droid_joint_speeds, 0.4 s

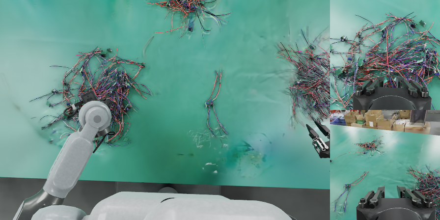R joints 70 -67 -91 115 22 -26 -62, 300 -454 271, 76 30 -58, 36 -93 -2, 30. L joints 66 -59 -13 -111 -88 37 -78, 391 279 89, 38 20 -90, 47 -88 0, 28. Camera 145 17 1244, 19 1 -98, 4 -100 0

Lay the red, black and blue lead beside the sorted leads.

[-0.05, 0.03, -0.01, 0.00, 0.06, 0.02, 0.05, 0.66, -0.04, 0.09, 0.09, 0.00, -0.07, -0.10, 0.00, 0.69]
